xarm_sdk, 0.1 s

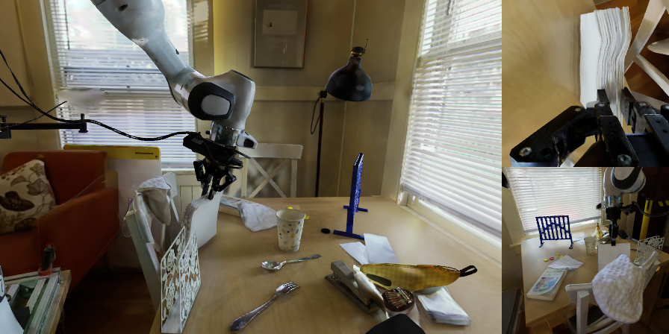R 462 244 176, -21 24 -95, -66 68 31, 18. Camera 266 -515 440, 39 89 -23, 92 -40 2
arm.set_servo_cartesian([461.6, 243.8, 176.0, 161.7, 0.7, -136.3])
arm.set_gripper_position(173)

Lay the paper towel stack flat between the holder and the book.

arm.set_servo_cartesian([495.1, 231.9, 156.0, 149.7, 0.2, -140.1])
arm.set_gripper_position(5)
